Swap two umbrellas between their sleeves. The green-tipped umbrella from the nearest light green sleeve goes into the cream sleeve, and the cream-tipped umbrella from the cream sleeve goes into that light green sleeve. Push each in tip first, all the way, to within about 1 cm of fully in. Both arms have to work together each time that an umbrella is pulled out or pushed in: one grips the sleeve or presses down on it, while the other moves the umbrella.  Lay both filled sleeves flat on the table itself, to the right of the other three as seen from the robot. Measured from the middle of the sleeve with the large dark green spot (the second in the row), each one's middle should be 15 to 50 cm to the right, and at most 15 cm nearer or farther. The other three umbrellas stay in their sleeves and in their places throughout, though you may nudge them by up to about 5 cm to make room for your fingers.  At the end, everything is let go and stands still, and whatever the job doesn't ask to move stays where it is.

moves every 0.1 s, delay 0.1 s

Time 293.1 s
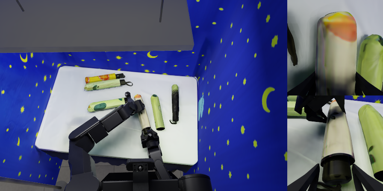C564 R506816344477542588597500526053e558800236 L497816382544581539581445522055e418761319

R501503499
R501503499
R500503499
hold
hold
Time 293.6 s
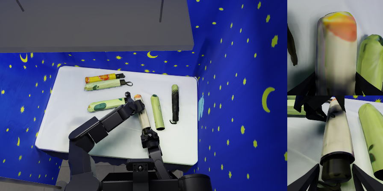C564 R506817343477542587597500526053e559800236 L497816382544581539581445522055e418761319

hold
hold
R500500500500501499460 L499500500500500500507
R500500500500501499460
R499500500500500500460
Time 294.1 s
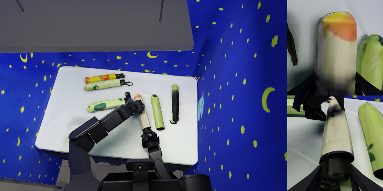C564 R506817343477543588597500525043e559800236 L497816382544581540581445522055e418761319

R499500500500500500460
R500500500500500500460
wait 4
R502500499
R503500498
R505500491
R507499484
R510501470
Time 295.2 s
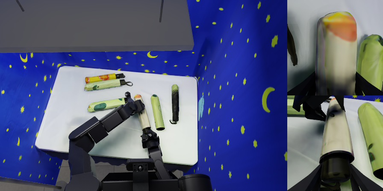C564 R507817342477542588597500525043e560799234 L497816382544581539581445522055e418761319

R512500462
R509500471
R509500472
R509498469
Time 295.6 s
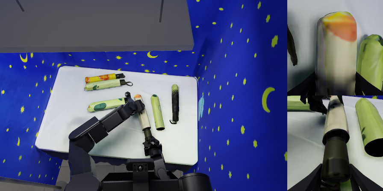C564 R510817331476542588597501526043e564796223 L497816382544581539581445522055e418761319

R511500462
R511500462
R511498463
R511499464
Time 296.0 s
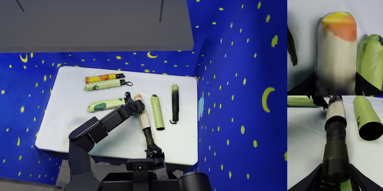C564 R513818319476542588597501526043e567791214 L497816382544581539581445522055e418761319

R511499463
R511499463
R510499464
R510498464
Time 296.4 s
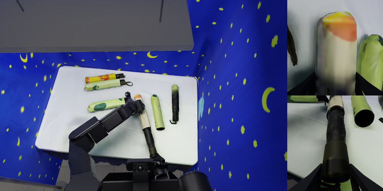C564 R517818304477542588597500526043e573782201 L497816382544581539581445522055e418761319

R510498465
R510498465
R506498479
R505497484
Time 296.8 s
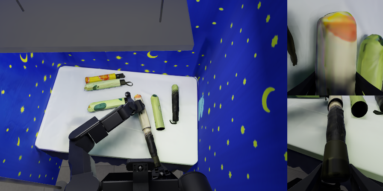C564 R521818292477543587597500526043e577774193 L497816382544581539581445522055e418761319

R505495484501499500490
R506496480
R504495484
R503494489
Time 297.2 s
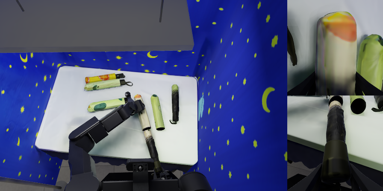C564 R522818287476543587596500526043e579770190 L497816382544581540581445522055e418761319

R503494491
R503494492502500500490
R503493492
R502493493
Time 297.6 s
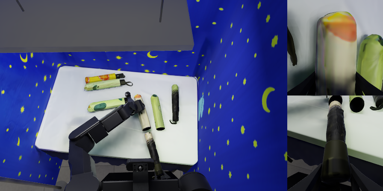C564 R523818283477543587597499526043e580768188 L497816382544581540581445522055e418761319

R502492494
R501492497
R501492500
R501491502
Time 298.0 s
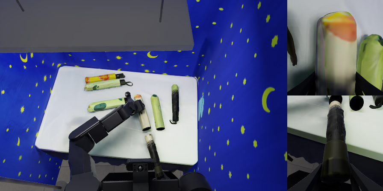C564 R524818280477543587597499526043e581765186 L497816382544581540581445522055e418761319

R501492502
R500492502
R500492502
R500492502
R500493503
R500496502
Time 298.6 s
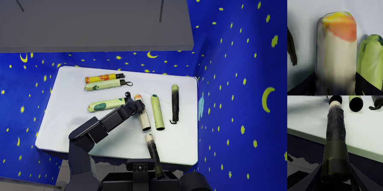C564 R524817281476542588596499526043e581765186 L497816382544581540581445522055e418761319

R500498501
hold
hold
L500500500500500500515
